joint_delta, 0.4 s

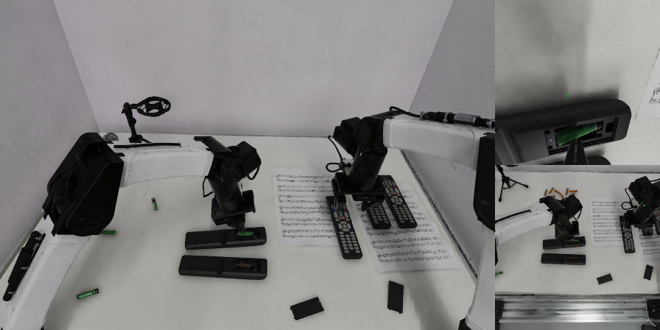R joints 24 110 87 -64 1 21, 343 -254 94, 5 -1 -100, -4 100 -1, 62. L joints -48 132 108 -55 11 -53, 310 16 45, -2 -27 -96, 7 -96 26, 0. Camera -176 7 670, 76 0 -65, 1 -100 2

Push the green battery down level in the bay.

R500500500500500500499 L498505489506495499500
